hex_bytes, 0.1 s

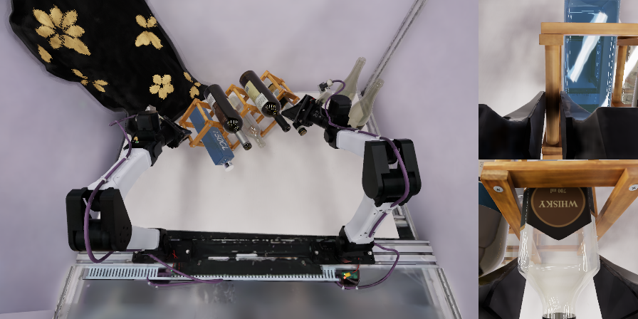R 172 690 592, -65 23 72, 63 70 34, 65. L -221 695 512, 23 58 78, 63 -70 33, 12. Camera 854, -3 87 49, 100 3 0

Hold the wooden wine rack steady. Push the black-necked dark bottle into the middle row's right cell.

7FC8047FC800800800B77800800800800800800FFF
